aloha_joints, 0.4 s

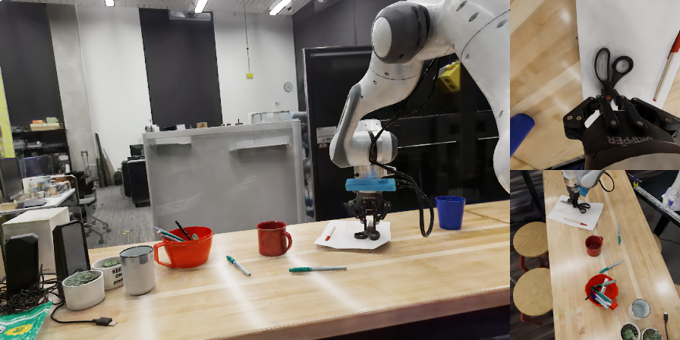R joints -20 32 -17 -107 14 140 18, 518 -380 17, 0 0 -100, 90 44 0, 19. Camera -28 544 354, 76 -64 -12, -65 -76 -7
[-0.349, 0.565, -0.303, -1.866, 0.247, 2.436, 0.312, 0.23]

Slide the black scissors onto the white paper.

[-0.350, 0.569, -0.302, -1.863, 0.248, 2.438, 0.311, 0.04]
